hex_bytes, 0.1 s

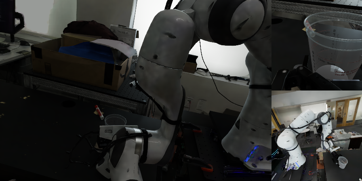R -10 524 628, -20 26 94, 98 0 21, 88. Camera 566, 7 44 90, 99 -16 0

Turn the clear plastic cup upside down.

80080080080080080016E
